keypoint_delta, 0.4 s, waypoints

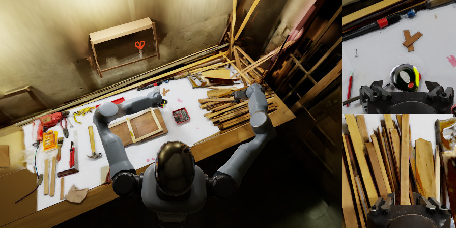R 455 1266 815, -24 89 39, -7 -42 91, 37. L -91 1288 800, 5 89 45, 99 0 -12, 91. Camera 1345, 0 88 48, 100 0 0

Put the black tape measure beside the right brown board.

R500500500500498504501502496 L505533517493500502501500497
